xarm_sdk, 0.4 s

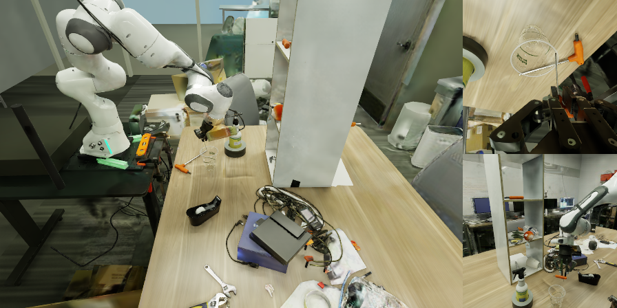R 436 22 209, -31 38 -87, -85 -52 7, 10. Camera 579 -1000 872, -1 80 -59, 100 1 0
arm.set_servo_cartesian([435.9, 21.9, 209.0, 175.4, 28.6, -60.5])
arm.set_gripper_position(107)

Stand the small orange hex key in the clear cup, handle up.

arm.set_servo_cartesian([449.6, 38.5, 205.3, 178.9, 36.1, -52.1])
arm.set_gripper_position(4)
